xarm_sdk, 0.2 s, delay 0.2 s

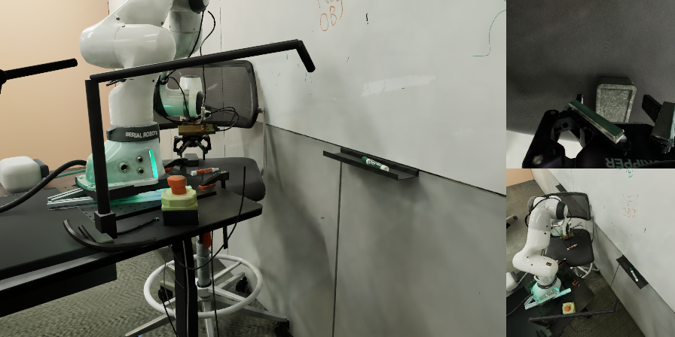R 411 405 -61, 8 15 -99, -90 43 0, 89. Camera -445 -1053 385, 60 75 -28, 78 -63 0
arm.set_servo_cartesian([410.9, 405.4, -61.2, -179.8, 9.7, -115.7])
arm.set_gripper_position(850)

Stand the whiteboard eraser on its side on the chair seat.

arm.set_servo_cartesian([410.8, 405.7, -61.2, -179.9, 9.7, -115.9])
arm.set_gripper_position(425)
